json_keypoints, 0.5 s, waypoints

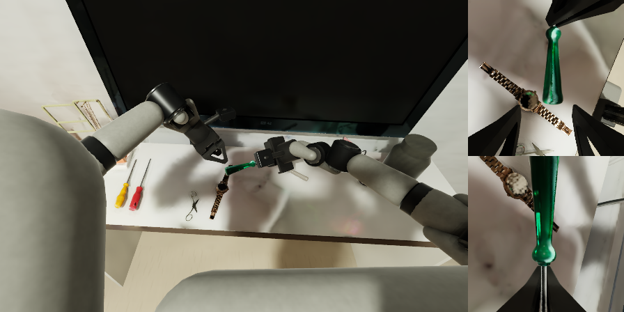R 547 -28 102, 30 65 -70, 76 28 59, 5. L 525 89 153, -1 -54 -84, -89 -38 26, 47. Base. Camera 63 61 628, 70 -1 -72, -2 -100 0
{"right": {"points": [510.5, -106.2, 185.8, 537.6, -31.7, 94.9, 556.4, -24.6, 109.7]}, "left": {"points": [526.5, 153.4, 253.5, 495.7, 75.8, 161.2, 554.7, 101.3, 144.0]}, "base": [0.0, 0.0, 0.000]}

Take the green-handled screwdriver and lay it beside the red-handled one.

{"right": {"points": [514.0, -106.5, 190.9, 543.9, -31.3, 101.7, 558.9, -25.7, 113.7]}, "left": {"points": [531.6, 144.8, 257.6, 497.9, 67.3, 166.0, 558.7, 90.5, 148.7]}}
